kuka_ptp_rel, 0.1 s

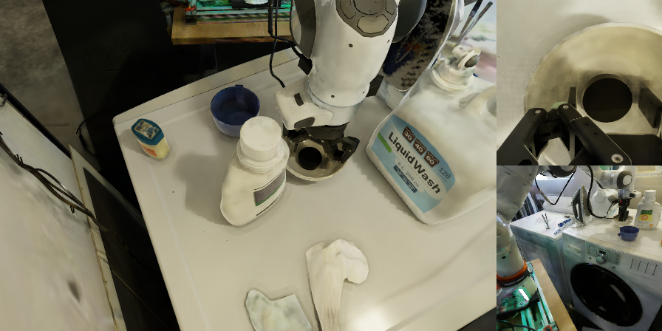R joints 3 40 4 -76 -3 117 38, 729 71 22, -2 -1 -100, 52 85 -2, 61. Camera 1047 -65 595, -46 1 -89, 4 100 -1

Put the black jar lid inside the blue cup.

PTP_REL {A1 0.01, A2 0.00, A3 0.00, A4 0.00, A5 0.00, A6 -0.07, A7 0.00}
GRIP(59.7)
